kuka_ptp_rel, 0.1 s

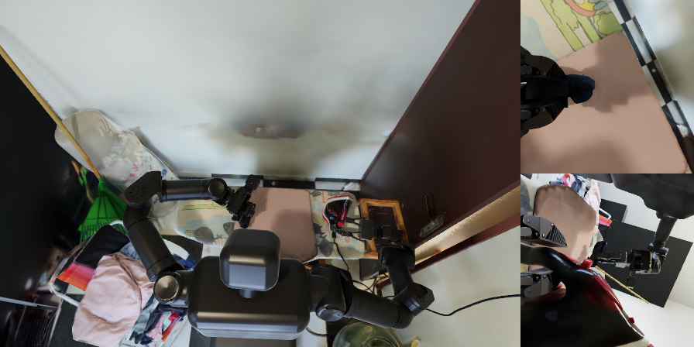R joints 19 -65 3 -81 -64 -49 88, 308 -344 115, 14 99 -5, 94 -12 33, 28. L joints 77 142 75 -118 156 34 66, 372 38 72, 21 -12 -97, -48 -87 1, 24. Camera -135 -25 1252, 52 1 -86, 4 -100 1

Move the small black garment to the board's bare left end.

R: PTP_REL {A1 0.09, A2 -0.11, A3 -0.11, A4 0.03, A5 -0.09, A6 -0.31, A7 -0.01}
R: GRIP(41.4)
L: PTP_REL {A1 -0.66, A2 -4.37, A3 -0.48, A4 -0.43, A5 -1.65, A6 3.26, A7 -1.89}
L: GRIP(0.0)
